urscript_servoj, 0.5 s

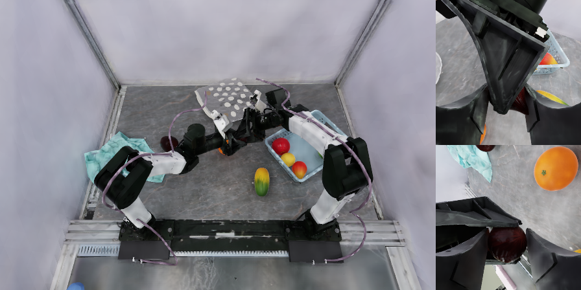R joints 22 98 74 -31 -45 32, 311 -45 180, 13 79 -60, 13 -61 -78, 49. L joints -40 96 42 49 28 -4, 304 -47 183, 39 -92 -7, -91 -40 12, 48. Camera -165 16 950, 50 2 -87, 0 -100 -3
servoj([0.3764, 1.7167, 1.2856, -0.5422, -0.7785, 0.5513]) # right
rq_move(114) # right
servoj([-0.6972, 1.6689, 0.7360, 0.8466, 0.4809, -0.0738]) # left
rq_move(119) # left

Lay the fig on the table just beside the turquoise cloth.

servoj([0.3764, 1.7167, 1.2856, -0.5422, -0.7769, 0.5516]) # right
rq_move(52) # right
servoj([-0.6924, 1.6721, 0.7318, 0.8607, 0.4955, -0.0821]) # left
rq_move(138) # left
